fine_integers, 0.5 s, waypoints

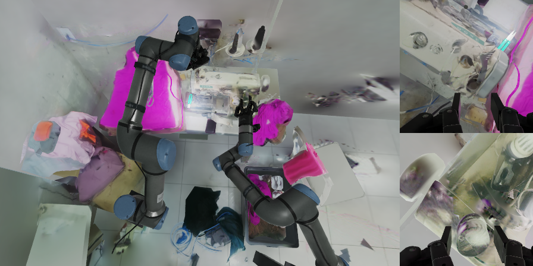R 773 123 270, 95 32 1, -22 69 -68, 51. L 767 423 418, 20 -2 -98, -75 65 -16, 36. Camera 100 116 1325, 34 14 -93, 39 -92 0
77303,12273,27009,-8029,13487,-3400,5074,76698,42254,41785,-12466,26902,-1477,3645

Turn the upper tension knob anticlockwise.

74656,11392,27435,-8034,13494,-3384,5066,76697,42273,41791,-12465,26905,-1477,3684
